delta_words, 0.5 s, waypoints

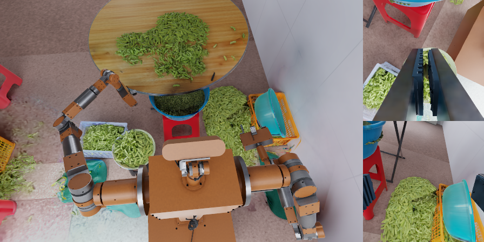R 383 1158 571, -7 36 93, 94 -28 18, 88. L -303 1112 702, 31 95 0, 54 -17 -83, 4. Camera 1105, -2 89 46, 100 2 0

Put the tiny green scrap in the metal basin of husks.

R right 2 down 2 near 1 tipaway 0 L left 6 down 287 near 61 tipaway 3 cw 4 tipleft 6 close 4
